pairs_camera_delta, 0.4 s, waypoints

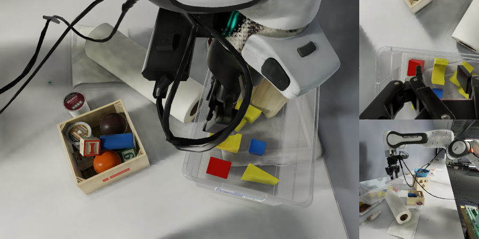R 50 -11 462, -15 48 87, 14 -86 50, 52. Camera 570, 0 -46 -89

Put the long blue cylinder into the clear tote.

position x=-108 y=+2 z=+15 rotation rx=+2.9 ry=-24.6 rz=-2.1 grip=-1
